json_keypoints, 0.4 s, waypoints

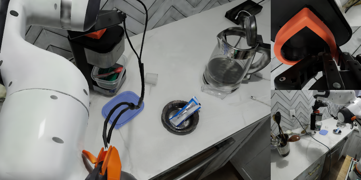R 756 -273 290, 45 -6 -89, 14 99 1, 13. Camera 151 -74 779, 48 -33 -81, -57 -82 0
{"arm": {"points": [702.0, -265.8, 396.5, 753.7, -289.4, 289.6, 758.5, -256.7, 289.8]}}

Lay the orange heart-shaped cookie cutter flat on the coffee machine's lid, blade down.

{"arm": {"points": [700.5, -265.5, 399.2, 751.0, -297.7, 292.2, 758.3, -247.9, 292.5]}}
